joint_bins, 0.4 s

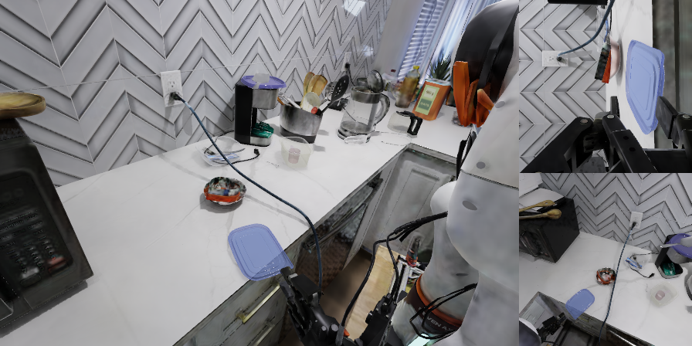R joints 38 11 43 -155 -72 81 76, 282 207 41, 87 -49 -9, -8 3 -100, 40. Camera 163 511 504, 47 -69 -55, -80 -60 7

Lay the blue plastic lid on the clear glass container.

132 146 120 132 119 118 140 114
